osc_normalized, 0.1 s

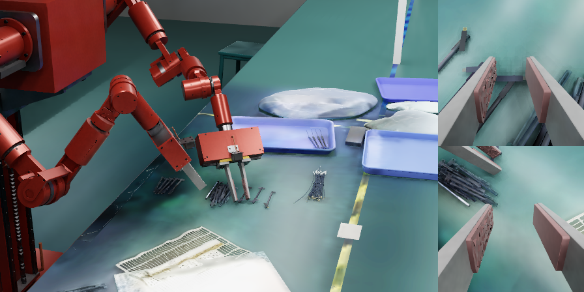R 473 -202 97, 46 32 -83, 57 -82 0, 36. L 554 -104 21, 38 -52 -77, -81 -59 0, 27. Camera 970 -1670 831, -27 88 -39, 96 29 0

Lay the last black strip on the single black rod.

[0.000, 0.000, 0.000, 0.000, 0.000, 0.000, 0.27, 0.000, 0.000, 0.000, 0.000, 0.000, 0.000, 1.00]
